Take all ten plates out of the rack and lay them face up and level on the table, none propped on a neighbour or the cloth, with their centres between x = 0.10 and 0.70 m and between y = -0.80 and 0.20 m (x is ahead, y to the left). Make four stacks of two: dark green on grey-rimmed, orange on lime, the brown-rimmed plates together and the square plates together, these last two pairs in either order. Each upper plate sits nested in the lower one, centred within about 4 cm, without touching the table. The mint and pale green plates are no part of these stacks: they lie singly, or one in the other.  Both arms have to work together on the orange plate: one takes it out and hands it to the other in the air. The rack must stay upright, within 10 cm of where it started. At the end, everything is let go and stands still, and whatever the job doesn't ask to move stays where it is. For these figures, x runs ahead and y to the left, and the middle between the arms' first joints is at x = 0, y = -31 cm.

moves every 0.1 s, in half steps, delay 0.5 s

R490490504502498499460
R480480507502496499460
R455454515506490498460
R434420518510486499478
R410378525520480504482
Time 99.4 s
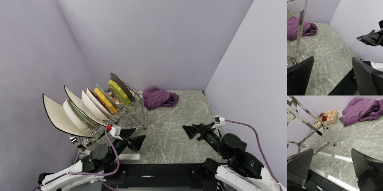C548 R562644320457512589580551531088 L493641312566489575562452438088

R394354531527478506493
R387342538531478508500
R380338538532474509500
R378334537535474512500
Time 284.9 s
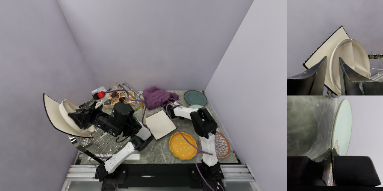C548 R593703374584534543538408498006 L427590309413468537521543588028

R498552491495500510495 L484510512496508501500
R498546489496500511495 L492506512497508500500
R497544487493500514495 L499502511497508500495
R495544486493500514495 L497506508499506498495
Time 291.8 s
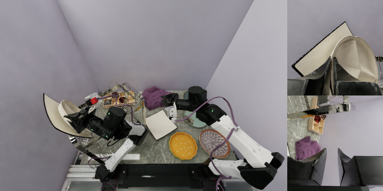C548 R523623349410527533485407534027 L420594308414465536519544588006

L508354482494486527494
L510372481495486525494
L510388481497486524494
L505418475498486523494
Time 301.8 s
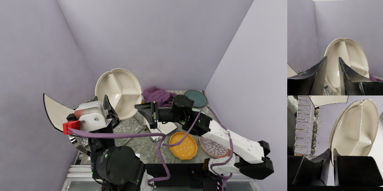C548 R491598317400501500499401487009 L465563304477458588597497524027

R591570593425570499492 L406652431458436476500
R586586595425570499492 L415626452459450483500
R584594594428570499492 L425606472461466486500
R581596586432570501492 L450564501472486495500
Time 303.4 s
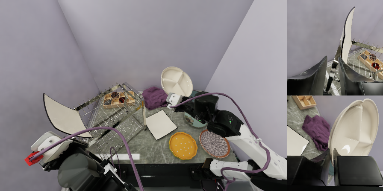C548 R542617349454531583543426551009 L425596284416496554554486583027

R636706556455598478492 L513500515500512500500
R642706544458594476492 L508500509500508500500
R646700534461592473492 L504500505
R643694518465584472492
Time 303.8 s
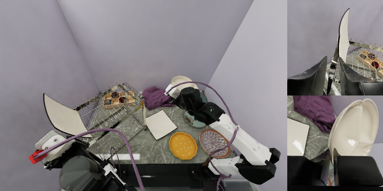C548 R554636363487550586564438545009 L428595285420493559559489580027

R638686510469576471492
R622666494474560470492
R609646482478548469492
R588616471482534468492
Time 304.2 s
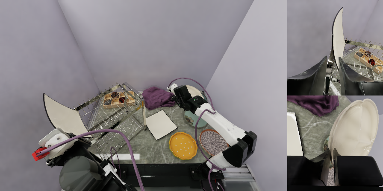C548 R569661375518565574580446528009 L429595288423492564564489576027

R576594463485526468492
R562570459484520466491
R557554456482518468492
R557546453478518466491
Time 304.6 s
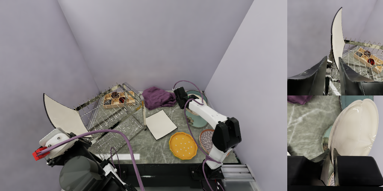C548 R582683382535572560586450511009 L429595288423492564564489576027

R558548447477518464492
R558550444474518464491
R558550444474518464492
R556546446475518466492
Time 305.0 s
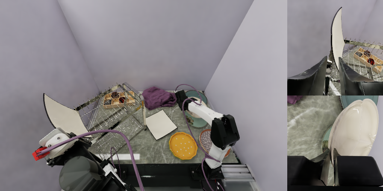C548 R584689384536570561587450507009 L429595288424492564564489576027

R550532451479516470492
R542508460486512475491
R536488474493510480491
R528482484498508483491
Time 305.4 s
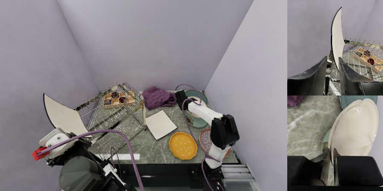C548 R585691383538570560586449506009 L429595288424492564564489576027

R521484490499506487491
R513486494501504492491
R509488498
R503490500
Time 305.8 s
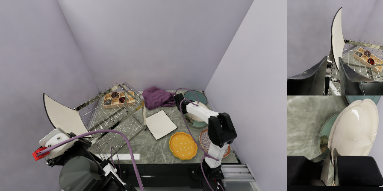C548 R588697378545572552582443508009 L429595288423492564564489576027

R498492501
R497492503
R498492504
R500492503
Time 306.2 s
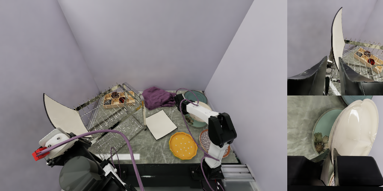C548 R591696377551570550579439506009 L429595287423492564564489576027

R497504500 L493502504
R492514497501500504492 L485502510
R489534491498502507491 L475502517
R487552485498502510491 L469502519
R488570484497502508491 L467498523
R485580486497500508491 L464494526
R485574495498500510491 L463492527
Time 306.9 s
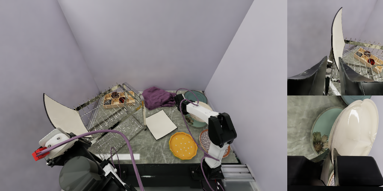C548 R591696377551570550578438506009 L429595288424493564564489576027

R483572502499498508491 L458492531
R483570504497496508491 L455494534
R483570502495496507491 L453496538
R482566497494496508491 L452498539
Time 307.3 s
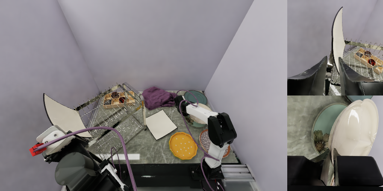C548 R592700374552571548579439504009 L425596290424493564565489576027

R481562493491496511491 L453498538
R478562487488494513491 L458498534
R474564485486494515491 L461498531
R471568482485492516514 L470498523
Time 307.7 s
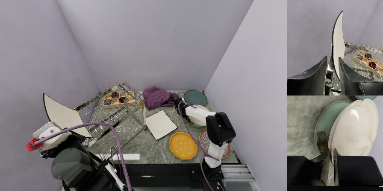C548 R592705375551570549580440503009 L421595293424491564565489576027

R470570481483492517508 L478500517
R473564481485492516507 L484502512498500501493
R473564481485492516500 L485504510497500500493
R466554479482494516500 L487506509497498500480
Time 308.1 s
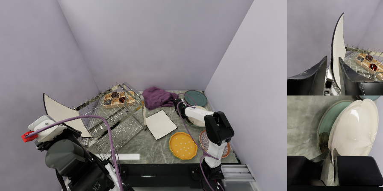C548 R591708374551571549580441502009 L416594297424492564564489576027

R459542480482494516500 L490504506497498500485
R449522481483494514500 L490504506497498500484
R440500486486494515500 L492506507
R441478490488494513500 L492506507
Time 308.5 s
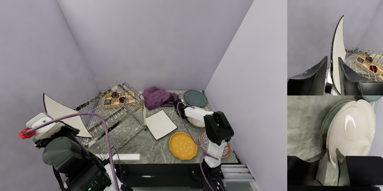C548 R591708374551571549581441502019 L415594299424491564565489575021

R447466488489496512500 L492506507
R442452473491486511510 L493506504
R435438461492476509510 L494506502
R411422440497454508508 L494506502
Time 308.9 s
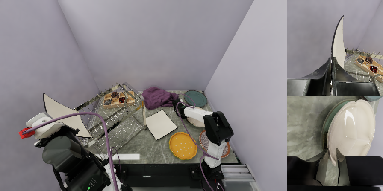C548 R588706374551571549580440504018 L415594299424490564565489575004

R391410430500436506500 L494506500
R378416415501420504500 L496506501
R373436403500408500500 L496506501
R373456403499402496500 L494506500
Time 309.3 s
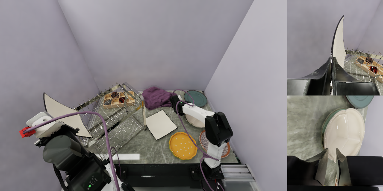C548 R583693375552567553578437504026 L414594299424490564565489575004

R366464410502398496500 L496506501
R360466412505394496500 L496506501
R353466413507392496500 L494506500
R347466410510388496500 L496504501
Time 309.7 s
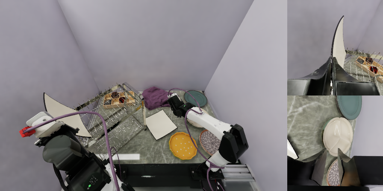C548 R570669364533558575573434519027 L414594300424490564565489575004

R343466408512386495500 L497506500
R341466403516384494500 L499506496
R337464398519384491500 L502506496
R335464389525384492500 L502506496
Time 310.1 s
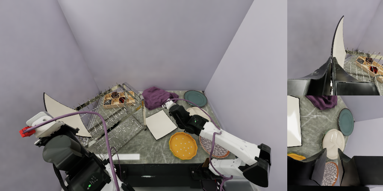C548 R557654349502546589555426537027 L414594300424490564565489575004

R332462384527384492500 L502506496
R342470386527392492500 L502506496
R352472391526400493500 L502506496
R370488406520414493500 L502506496
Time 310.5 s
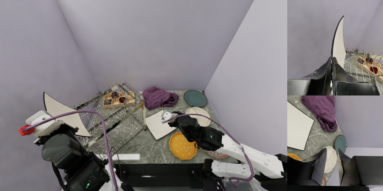C548 R543640336464533587534417545027 L414593300424490564565489575004

R387498418514426495500 L502506496
R407508435506440498500 L502506496
R419516446499450498500 L502506496
R427522452494458500500 L502506496
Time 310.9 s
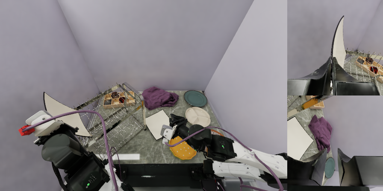C548 R530629323434520573514409538027 L414593300424490564565489575004

R429526455493460501500 L502506496
R432526456490462501500 L502506496
R432526458490462501500 L502506496
R436530460492464499500 L502504496
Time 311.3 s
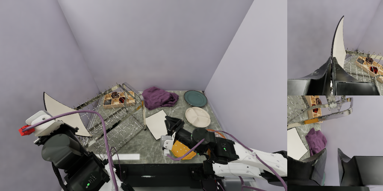C548 R524626318425517564506405532027 L414593300424490564565489575004

R444530464490468498500 L502504496
R458524467492472499500 L502502496
R471512472493476501500 L502502496
R480506477494482502500 L500502497
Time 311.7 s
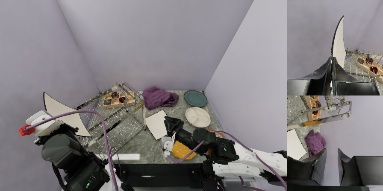C548 R523625317423516561506405531027 L414593300424491564565489575004

R486504483496486501500 L500502497
R492504488497490500500 L500502497
R496502493
hold
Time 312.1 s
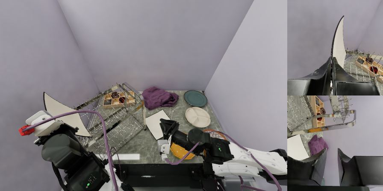C548 R518629315418518555502406534027 L414593300424491564565489575004

hold
R505500503
R505500503
R505500503
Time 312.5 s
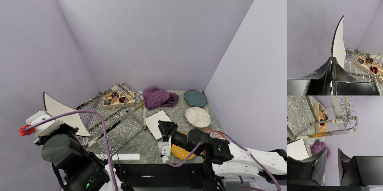C548 R516629313415518549500407536027 L414594300424491564565489575004

R504500505
R504500505
R505500503
R504500502
hold
L520432493519506515496
L542364487540514531496
L554318477551516540496
L560278474563520548496
L550264472568520547496
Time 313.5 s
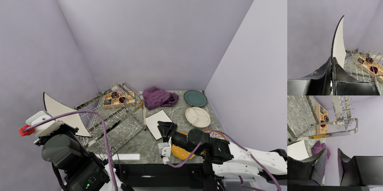C548 R515629312414519548500407536027 L414594300424491564565489575004

L545262466571520542496
L539278463570520535496
L530298461568518523496
L525324465564514519496
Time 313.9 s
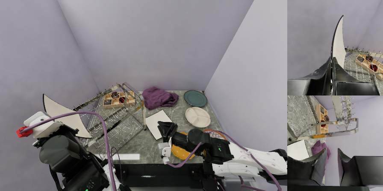C548 R515629312414519548499407536027 L415591298424494564565490576004

L523342469563514517496
L527360476563514517496
L533370480561516518496
L540368481565520520496
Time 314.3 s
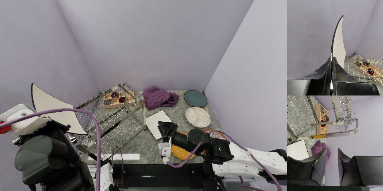C548 R516629312414519548499407536027 L416576295427486566568490573004

L543362486568524523496
L545358490571524523496
L545356490571526523496
L543358489571524523496
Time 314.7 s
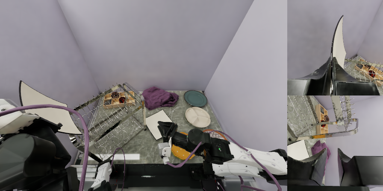C548 R516629312414519548499407536027 L413573293423489563564490576004

L540364494568524523496
L531376499559520523496
L526388499552516521496
L519398497545510519496
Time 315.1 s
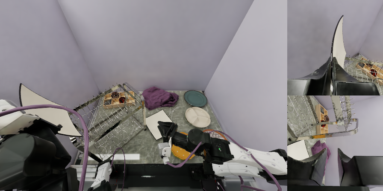C548 R516629312414519548499407536027 L413573292423489563564490576004

L513408491540506518496
L509416486536502517496
L505424488531498518496
L504432486529498515496
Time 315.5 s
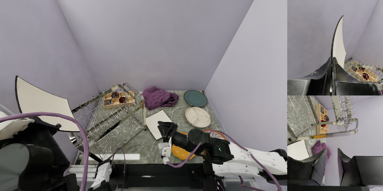C548 R516629312414519548499407536027 L417567292428480566569482570004

L502442487525498513496
L502454490519498510496
L501466492515496508496
L499476493510496505496
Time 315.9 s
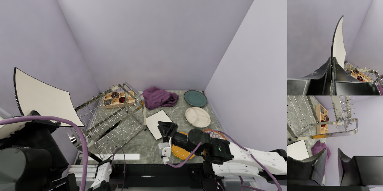C548 R516629312414519548499407536027 L418563293431473567572479566004

L499484496505498503496
L499494498
hold
hold
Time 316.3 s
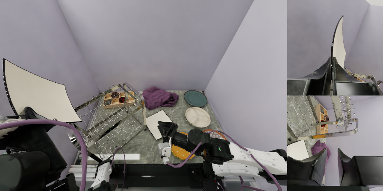C548 R516629312414519548499407536027 L419558292432465565573477564004

hold
hold
hold
L497504503
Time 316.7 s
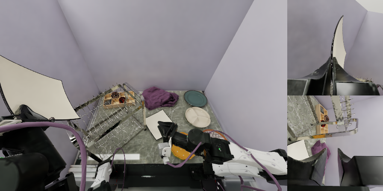C548 R516629312414519548499407536027 L419555292433462564574476563004

L497506503
L497506503
L498506501
L498504501
L498504501
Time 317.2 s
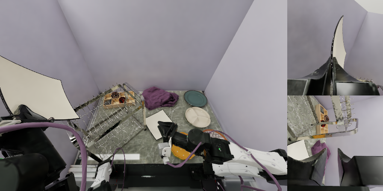C548 R516629312414519548499407536027 L419555291433462563573476563004

L500504503
L500504503
hold
hold
hold
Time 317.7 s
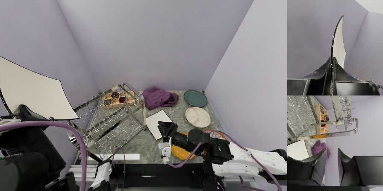C548 R516629312414519548499407536027 L418555291432462563573476564004

hold
R502486496505498503517 L508506503503506497496
R505474490510496505517 L518512505505510493496
R512442477523492512512 L537526513511522482496
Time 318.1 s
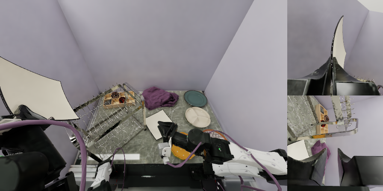C548 R516629312414519548499407536027 L418556291432463563573476564004

R517414464533488516500 L558536515519532473496
R519382449547482523500 L583554526527546458496
R521362442556480528500 L604566537531558447496
R507370454552484526500 L621576551531566436496
R492384467547488523500 L629580560530572428496
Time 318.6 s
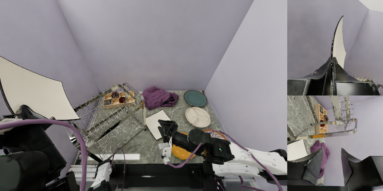C548 R517627312414517548499406533043 L419557292432464564573474563004

R475418487530494516500 L636578565528574423496
R462450496519496510500 L639578565527576418496
R466474498511496504500 L632564554524570424496
R476486497505494503500 L620556547519564430496
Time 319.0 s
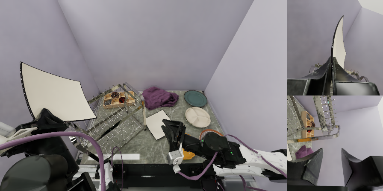C548 R520612304409498541508401511043 L430566295437470571575454547004

R489486494504494505500 L598534534515552447496
R492482491502494506500 L575522525511540458496
R492484491502494506500 L542512514508524469496
R493486492502494506500 L514510509503512473496
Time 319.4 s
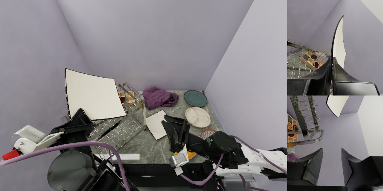C548 R517603304409488540513401499043 L448578304453479586566428519004

R492490494503494503500 L494512508502504475496
R493496495 L480516507499498474496
R495500497 L475518508499494474496
L474518507498492473496
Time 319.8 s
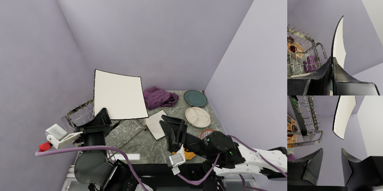C548 R516602304409488539513401499043 L463581307471479593559419500004

L474518507499492474496
L479514503499492480496
L483512502498494486496
L489506499499494493496
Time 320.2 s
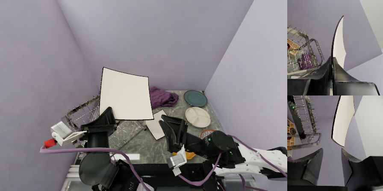C548 R515601303408486537515401498043 L465581307476478595558419496004

L494502500
hold
hold
L503498500
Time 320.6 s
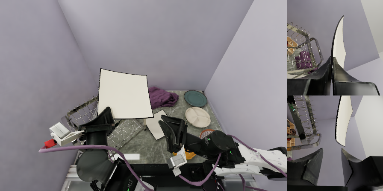C548 R515601302408486536515401498043 L463582308472482594550413498004

L504498499
L503498500
L503498500
L503498500
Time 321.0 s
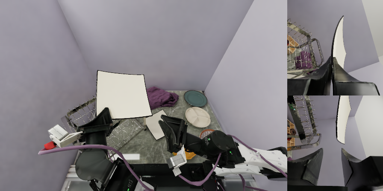C548 R515601302408486536515401498043 L462583308470483594548412499004

L503498500
L503498500
L503498500
L504498499
L504498499
L504498499
L504500499
R493494504503506500500 L504500499
R485486507507508499500
R475482511508510501500
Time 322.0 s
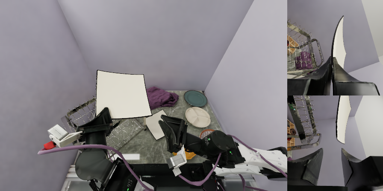C548 R515601302408486536515401498043 L462583308470482594548412499004

R471476515508508503500
R472474516505506506500
R470472518504504507500
R470470518502502509500
R468472518501502507500
R465474515501500507500
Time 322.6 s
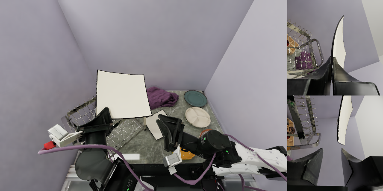C548 R511601304409487539511401495043 L462583308470482594549413499004

R464476513502498506500
R467476510501496507500
R470478508501496507500
R480478501501496507500
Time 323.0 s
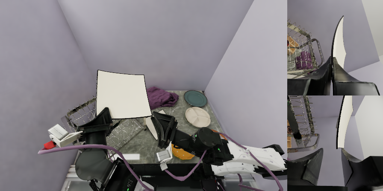C548 R506600307410487541511401494043 L462583308470482594549413499004

R489480496501496507500
R498482494501496507492
R499482493501496507492
R499484493501496507494
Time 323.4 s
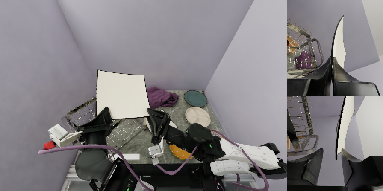C548 R500599310410487542511401493043 L462583308470482594549413499004

R499482493501496507500
R499484496501496507500
R499488496
R499496498500498503470
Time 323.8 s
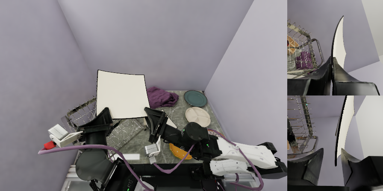C548 R499598311410487542511401493037 L462583308470482594549413499004

R499502498500498500470
R498504501499500498480
hold
hold
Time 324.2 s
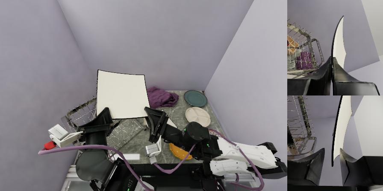C548 R499596310410484541514401493037 L462583308470482594549413499004

hold
R500502500500500500495
R500502500500500500495
R500502500502500499495
